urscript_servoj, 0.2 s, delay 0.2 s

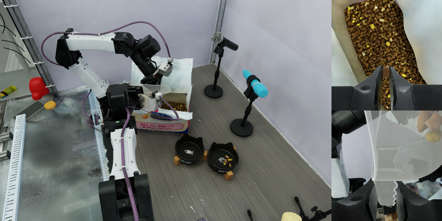R joints 81 71 53 6 20 85, 86 113 312, 47 86 -19, 4 -23 -97, 26. L joints -24 61 61 -52 14 19, 227 171 209, 45 -47 -76, -74 -68 -2, 7. Camera 8 -529 843, 24 65 -72, 94 -34 0
servoj([1.4191, 1.2358, 0.9335, 0.1014, 0.3515, 1.4824]) # right
rq_move(179) # right
servoj([-0.4206, 1.0620, 1.0628, -0.9000, 0.2378, 0.3296]) # left
rq_move(233) # left

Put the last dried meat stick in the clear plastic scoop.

rq_move(255) # right
servoj([-0.4228, 1.2235, 1.6202, -1.2920, 0.3497, 0.3903]) # left
rq_move(255) # left
